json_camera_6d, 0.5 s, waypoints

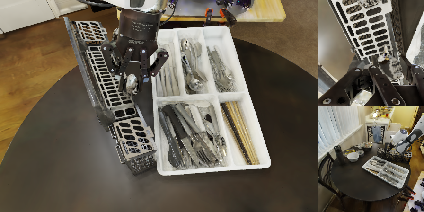R -64 -47 460, -21 80 57, 96 4 29, 38. Camera 569, -1 -46 -89
{"arm": {"position": [-0.064, -0.047, 0.460], "rotation": [-0.206, -0.604, 0.770, 0.957, 0.042, 0.288], "gripper": 0.038}}

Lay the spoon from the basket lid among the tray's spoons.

{"arm": {"position": [-0.036, -0.115, 0.355], "rotation": [-0.456, -0.594, 0.663, 0.883, -0.214, 0.417], "gripper": 0.000}}
